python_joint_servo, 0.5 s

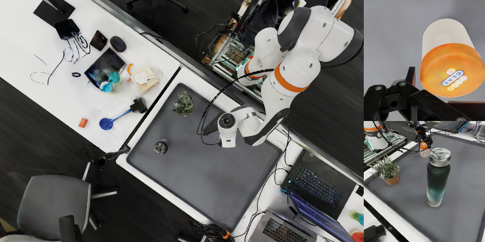R joints -35 -2 46 -154 49 153 -115, 411 103 76, 6 33 -94, -99 17 0, 88. Camera 538 -149 1169, -5 -3 -100, -57 82 0
arm.servo_j([-0.617, -0.027, 0.797, -2.681, 0.855, 2.669, -2.007])
arm.gripper.move(0.088)

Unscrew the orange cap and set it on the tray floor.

arm.servo_j([-0.620, -0.023, 0.795, -2.675, 0.835, 2.657, -1.988])
